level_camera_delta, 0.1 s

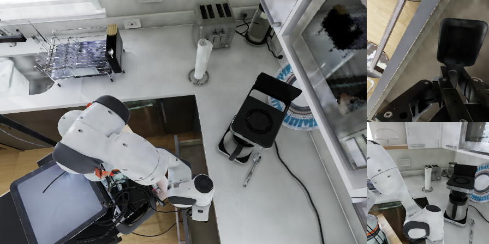R 76 1005 -39, 1 96 -28, 79 17 60, 19. Camera 1008, 0 92 40, 100 0 0

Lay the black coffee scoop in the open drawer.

R512504489497500499481
